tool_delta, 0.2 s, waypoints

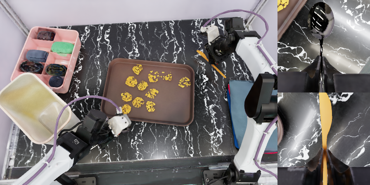R 322 798 475, -23 91 34, 82 -1 58, 6. L -113 804 139, 49 82 31, 54 0 -84, 4. Camera 856, -1 93 37, 100 1 0

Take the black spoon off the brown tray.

R495521520508505488494 L496525509492508511496
